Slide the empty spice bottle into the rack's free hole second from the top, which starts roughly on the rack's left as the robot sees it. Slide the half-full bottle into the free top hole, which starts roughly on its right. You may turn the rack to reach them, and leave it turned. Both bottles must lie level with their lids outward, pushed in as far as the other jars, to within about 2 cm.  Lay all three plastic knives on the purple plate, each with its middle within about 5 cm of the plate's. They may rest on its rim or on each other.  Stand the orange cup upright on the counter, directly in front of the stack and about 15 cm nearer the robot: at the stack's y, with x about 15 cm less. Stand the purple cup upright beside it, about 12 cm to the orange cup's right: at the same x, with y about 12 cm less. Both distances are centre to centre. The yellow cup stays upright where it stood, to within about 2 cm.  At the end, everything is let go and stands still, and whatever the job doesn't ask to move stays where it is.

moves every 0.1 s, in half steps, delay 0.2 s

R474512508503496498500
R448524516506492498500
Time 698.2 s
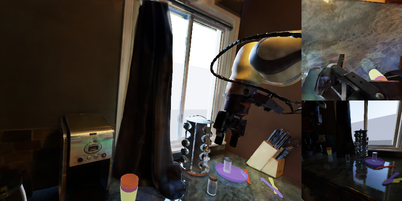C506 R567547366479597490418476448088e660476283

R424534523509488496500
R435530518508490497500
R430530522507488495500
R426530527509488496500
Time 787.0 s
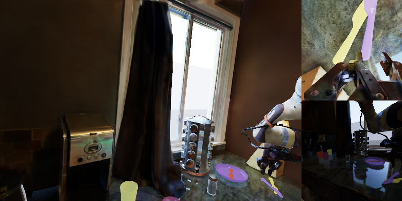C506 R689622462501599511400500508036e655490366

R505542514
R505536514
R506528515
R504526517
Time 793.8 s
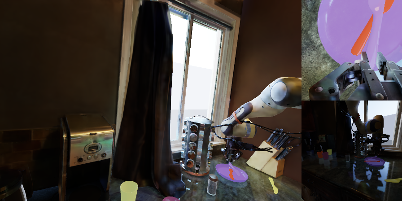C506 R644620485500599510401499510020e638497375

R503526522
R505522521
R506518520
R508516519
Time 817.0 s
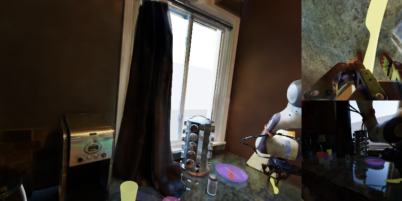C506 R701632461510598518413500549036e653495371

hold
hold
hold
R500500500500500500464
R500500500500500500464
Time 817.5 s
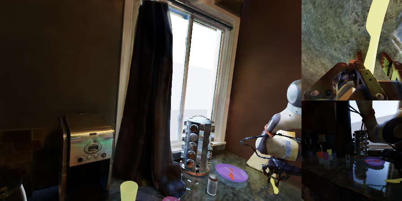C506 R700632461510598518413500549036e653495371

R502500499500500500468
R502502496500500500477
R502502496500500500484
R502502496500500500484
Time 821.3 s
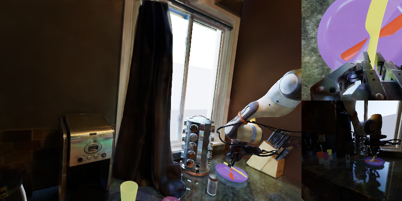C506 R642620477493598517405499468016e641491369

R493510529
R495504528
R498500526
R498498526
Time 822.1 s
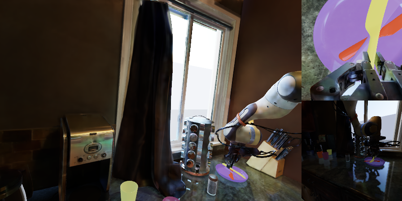C506 R641622479493598518406500465016e641492371

R497502507
hold
hold
R502498496
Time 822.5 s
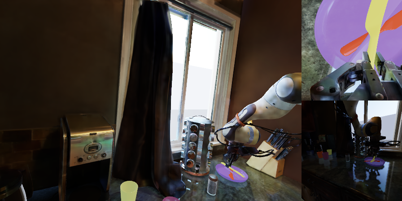C506 R640623481494598519406501465016e641493372

R502498496
R502498496
R502498496
R502498496
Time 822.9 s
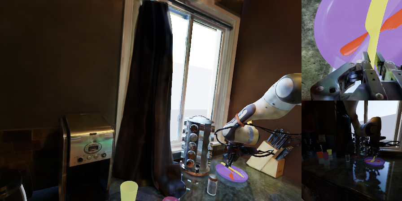C506 R640623481494598518406501466016e641494372

R502498496
R502498496
R502498496
R502498496
R501498497
R501496497
R501496497
R501496497
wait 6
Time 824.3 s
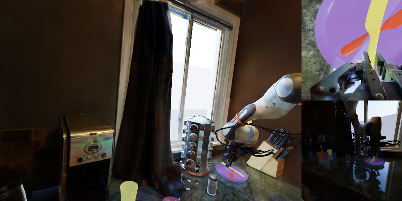C506 R641622481494598518406501466016e641493372

R499502498500498500520
R499502498500498500520
R499502498500498500520
R499502498500498500511
hold
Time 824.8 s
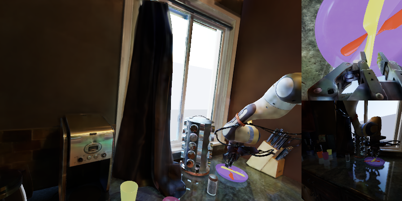C506 R641622481494598518406501466033e641493372

hold
hold
hold
hold
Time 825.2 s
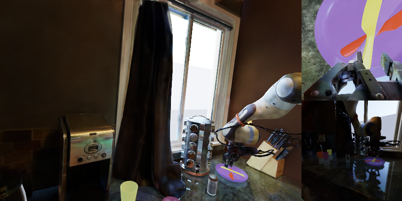C506 R641622480494598518406501466036e641493372

hold
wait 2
R494450499500496500500
R492402498500492500500
R478362493501478497500
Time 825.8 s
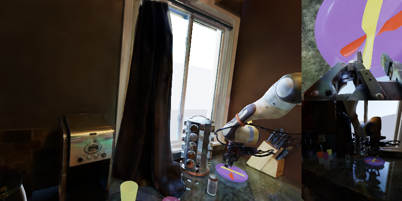C506 R640622481494598518406501465036e640492370

R466338489501466494500
R458334485503456493500
R456340482503452491500
R456348482503450491500
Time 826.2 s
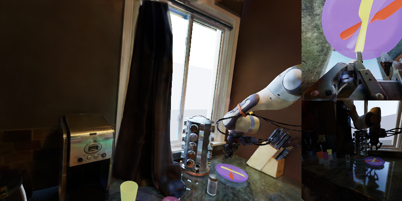C506 R636600480494598518413503451036e639485362

R459352482502450489500
R459352487500450490500
R458350492500450490500
R454350497503448491500
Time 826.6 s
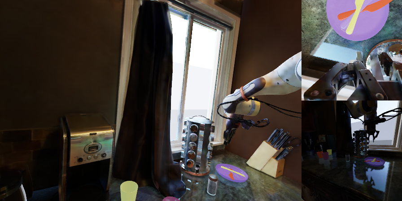C506 R629577476494598518429508430036e637477351

R451352500503448491500
R436364505503448491500
R423374512503446491500
R401394522503446491500
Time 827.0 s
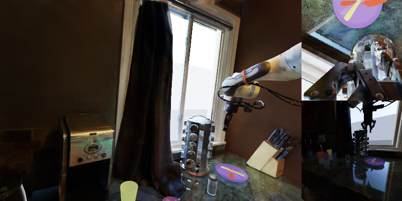C506 R622554474494598517450512414036e635474345

R385410531503446491500
R387434537502454492500
R396454543500460493500
R411470547501466494500
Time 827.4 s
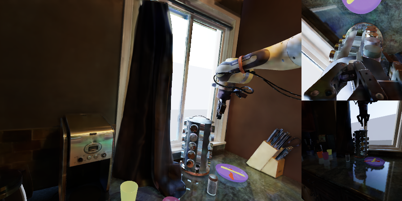C506 R606538473495598517476516404036e632474344

R432484547501474497500
R446498552496482498500
R458508556494488499500
R464514557494490499500
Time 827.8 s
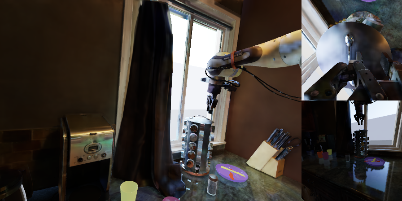C506 R593533475496599516493516402036e629477350

R468516556494492499500
R472514551494494499500
R476512546496494501500
R476510543496496501500
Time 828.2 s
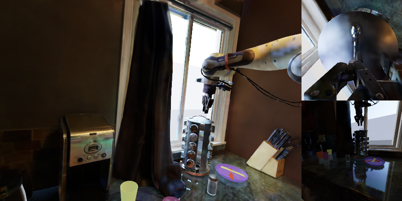C506 R590535480497599513497513401036e627481357

R478510539
R478510539496496501500
R481510535
R484508533
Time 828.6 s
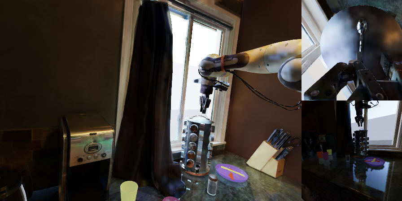C506 R588536482497599511499511401036e626485362

R489508530
R493506525
R495506521
R494506519
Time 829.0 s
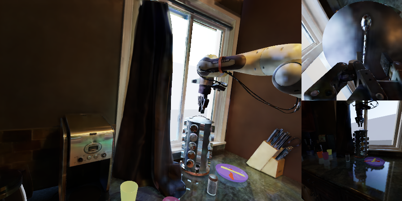C506 R586536483497599510500510400036e625488365

R494506516
R496504512
R497502507
hold
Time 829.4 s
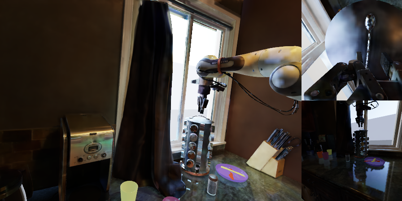C506 R586537486497599510500510400036e624489367

hold
R501498497
hold
hold
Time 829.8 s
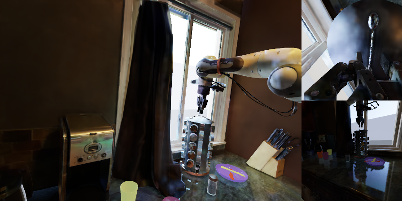C506 R585537486496599510500510401036e624490368

hold
hold
hold
hold
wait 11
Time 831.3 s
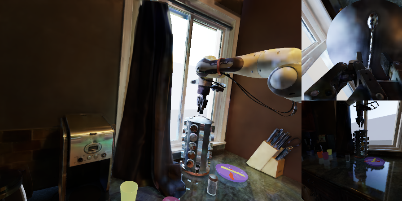C506 R585537486497599510500510400036e624490368

hold
hold
hold
R501512502497500499500
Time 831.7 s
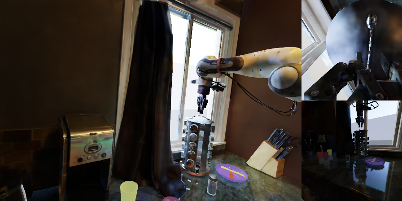C506 R586537485497599510500510400036e624490367

R501520502493500497500
R501528502491500497500
R501524504492500498500
R497522509492500498500
R496520512492500498500
R495518513492500498500
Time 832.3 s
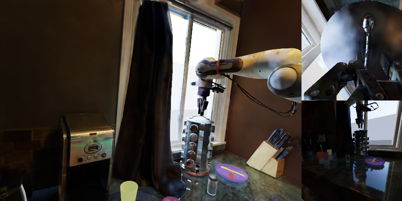C506 R587541484498600506500506400036e624491368

R491520516493500500500
R490520517493500500500
R491516516
R491510516
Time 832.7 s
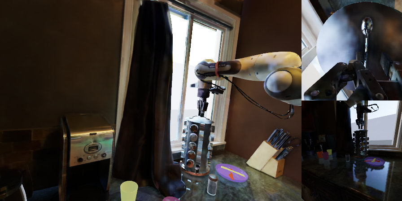C506 R587543484499600501500501400036e623494371

R493504515499500498464
R494502512500500500464
R494500512500500500468
R492502510500500500477
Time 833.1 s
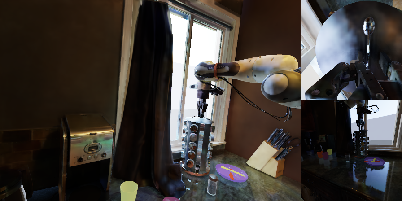C506 R587544484499600500500500400023e623495372

R493502507500500500486
R492500503497498499492
R493500500498498501492
R493500500498498501492
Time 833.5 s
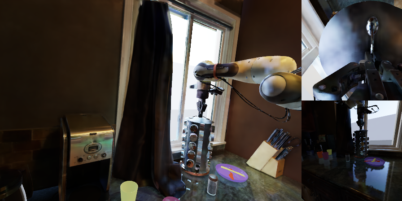C506 R587544485500600501500501400008e622497373

R493500500
R493500500
R493500500
R493500500
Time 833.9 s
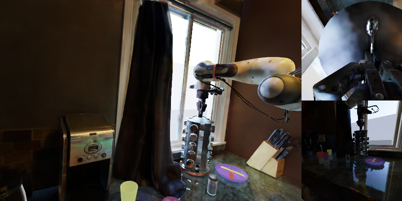C506 R587544485500600500500500400008e622498374

R493500500501542502492
R493500500501584502492
R493500500501618502492
R494500502501636502492
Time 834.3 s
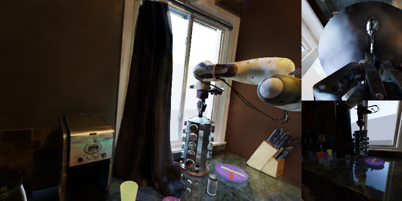C506 R587544485501600500479500402008e621498374

R494500502502642503492
R493500505502646503492
R495500506502646503492
R495500506504648502492
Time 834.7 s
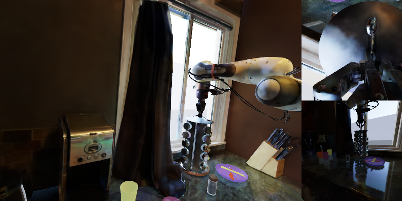C506 R586544485501600500427501431008e620498374

R497500507504648502492
R497500507504648502492
R498502508504648502492
R500502507504648502492
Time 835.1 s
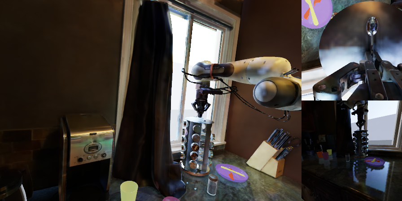C506 R586544485502600499400502497008e618498374

R501500509504650502492
R503500508504650502492
R503502508504650502492
R505502507504648502492
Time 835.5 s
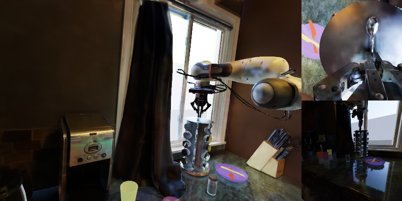C506 R586544485502600499424502564008e617498373

R506502505504606502492
R506502505502566503492
R507502503503534505492
R507502503503520505492
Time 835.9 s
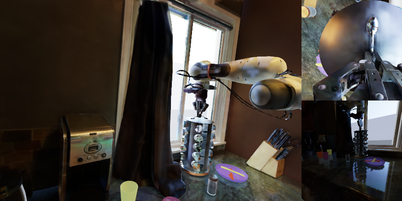C506 R586544485503600499470502595008e616498373

R507502503503514505492
R507502503503510505492
R507502503502508503492
R507502503
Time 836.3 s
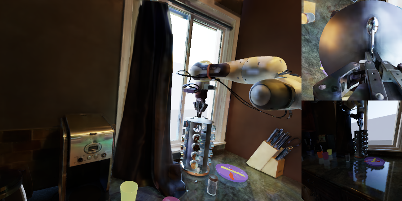C506 R586544485502600499476501597008e616498373

R507502503
R507502503
R507502503
R507502503
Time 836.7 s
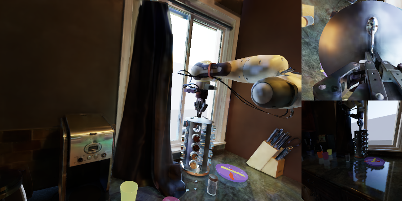C506 R586544485500600500478500598008e616496372

R507502503
R507502503
R507502503500500500528
R507502503500500500528
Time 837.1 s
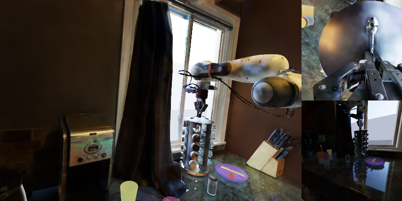C506 R586544486500600500478500598008e616496371

R506502501499498498527
R498500494497498499518
R492498491497496499509
R490496492
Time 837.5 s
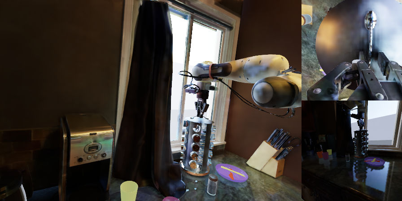C506 R588545487501600501480499598035e616496371

R492496491
R493496493
R497496495
R499496498
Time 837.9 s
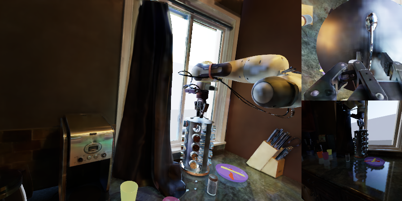C506 R586545486500600500478500598036e616496371

hold
hold
R504462492515496504500
R508422480530494508500
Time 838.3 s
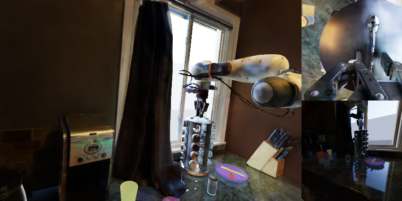C506 R586544486500600500477500597036e617494369

R511436446526482506500
R518464403515470504500
R519500390504468502500
R520530384500466500500
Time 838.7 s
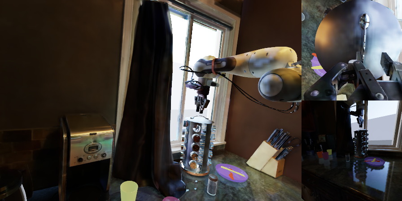C506 R586535485498599511470489595036e619488363

R520544384499464498500
R517544394499466498500
R516540392500464500500
R516538389502462499500
